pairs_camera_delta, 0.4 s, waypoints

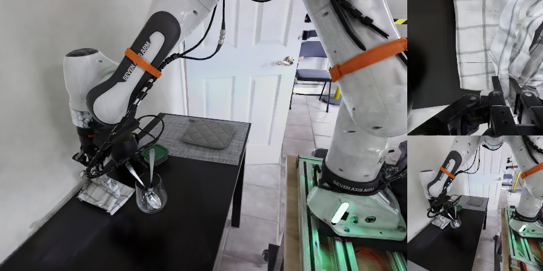R -319 101 693, -14 84 53, -42 43 -80, 9. Camera 552, -3 -85 -53

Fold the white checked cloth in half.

position x=+22 y=+2 z=+17 rotation rx=-3.8 ry=-1.6 rz=+1.4 grip=-9
